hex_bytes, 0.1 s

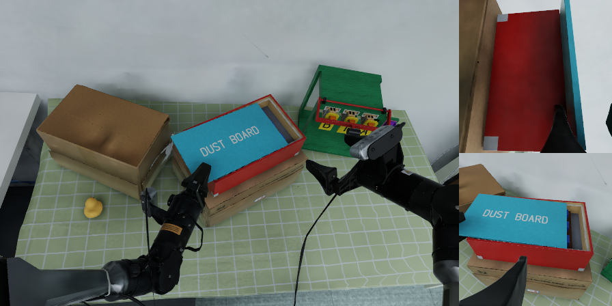R 244 505 309, -51 50 70, 81 0 59, 100. L -3 605 301, 34 10 94, 10 -99 7, 39. Camera 849, 8 86 51, 100 -9 0

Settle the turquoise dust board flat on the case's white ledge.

80080080080080080000A7F27FD7DC8307F17FB935
